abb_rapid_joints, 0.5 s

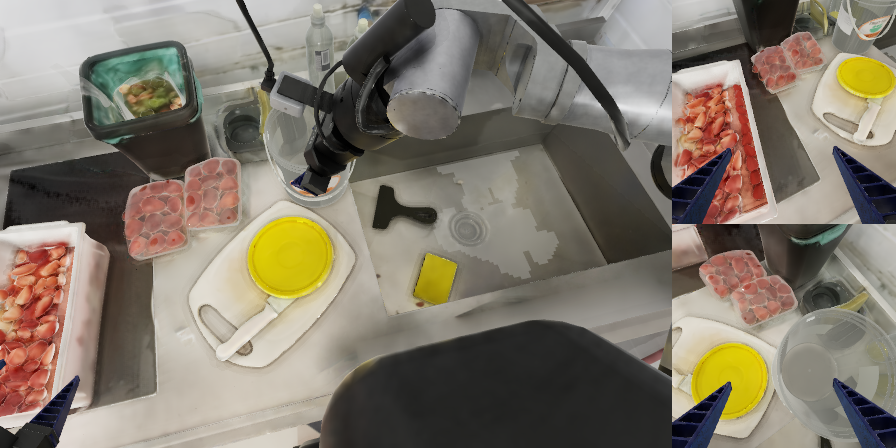R joints 66 -163 -93 -92 -109 51 -90, 482 8 407, 33 50 -80, 86 -50 4, 102. L joints 65 51 69 -130 126 53 137, 243 409 392, 74 -33 -58, -40 -92 1, 103. Camera 143 36 917, 38 -9 -92, -22 -97 0
T_ROB_R: MoveAbsJ [65.6,-162.6,-93.0,-92.1,-109.3,50.7,-89.7], vmax, fine, tool0;
T_ROB_R: g_MoveTo 102.4;
T_ROB_L: MoveAbsJ [65.2,50.7,68.5,-129.9,126.4,52.7,137.3], vmax, fine, tool0;
T_ROB_L: g_MoveTo 103.4;

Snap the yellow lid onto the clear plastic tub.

T_ROB_R: MoveAbsJ [65.2,-156.9,-94.2,-96.4,-111.5,52.4,-90.7], vmax, fine, tool0;
T_ROB_R: g_MoveTo 103.4;
